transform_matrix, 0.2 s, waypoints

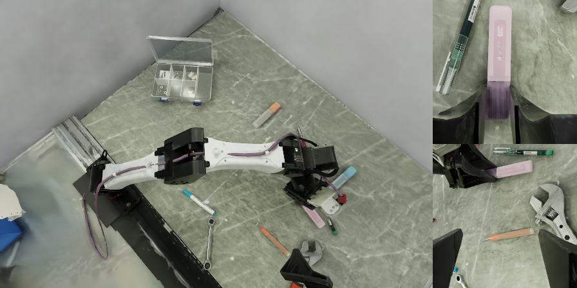R 239 -220 142, 86 17 -48, -12 -86 -50, 89. L 389 -138 21, -10 -73 -68, -99 10 4, 23. Camera 162 4 748, 21 22 -95, 72 -69 0
right matrix: 0.497 -0.116 0.860 0.239 -0.486 -0.858 0.165 -0.220 0.719 -0.500 -0.483 0.142; gripper: 0.089
left matrix: -0.040 -0.994 -0.102 0.389 -0.679 0.101 -0.727 -0.138 0.733 0.040 -0.679 0.021; gripper: 0.023

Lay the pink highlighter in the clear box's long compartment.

right matrix: 0.496 -0.115 0.860 0.239 -0.486 -0.858 0.165 -0.220 0.719 -0.500 -0.482 0.142
left matrix: 0.088 -0.991 0.105 0.403 -0.666 -0.137 -0.733 -0.097 0.741 -0.005 -0.672 0.073; gripper: 0.012
